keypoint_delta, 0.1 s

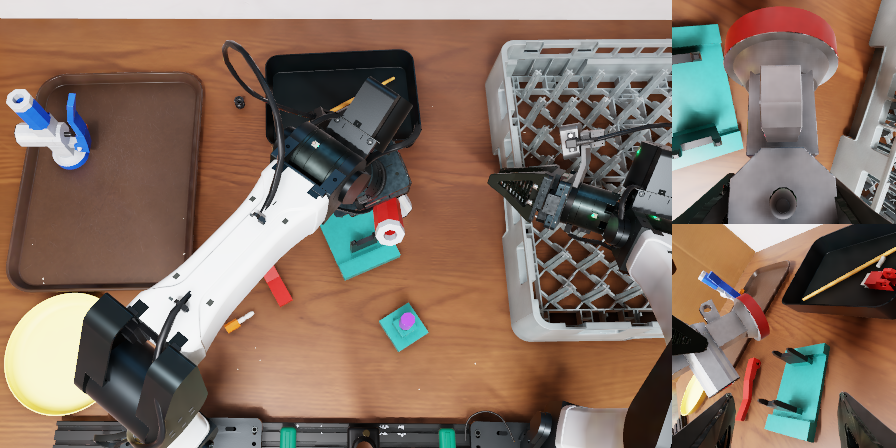R 228 715 320, -85 26 46, 49 72 49, 48. L 60 703 308, 34 89 29, 87 -42 26, 37. Camera 898, 0 94 34, 100 0 0

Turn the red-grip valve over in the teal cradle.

R502490502499498500506500508 L508511486406515535468478551
